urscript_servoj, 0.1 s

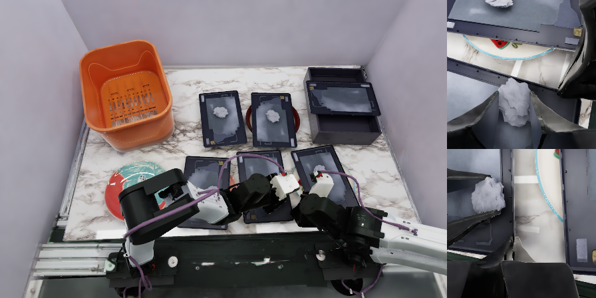R joints 62 40 16 -30 27 58, 127 -156 40, 63 26 -73, 4 -95 -31, 3. L joints -67 108 42 43 4 2, 178 -124 48, 30 -87 -39, -95 -33 -1, 34. Camera -102 76 851, 49 -2 -87, -4 -100 0
servoj([1.0824, 0.7007, 0.2767, -0.5180, 0.4657, 1.0175]) # right
rq_move(245) # right
servoj([-1.1710, 1.8784, 0.7357, 0.7450, 0.0668, 0.0273]) # left
rq_move(155) # left

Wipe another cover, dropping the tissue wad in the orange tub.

rq_move(255) # right
servoj([-1.1526, 1.8393, 0.6521, 0.7749, 0.0795, 0.0228]) # left
rq_move(173) # left
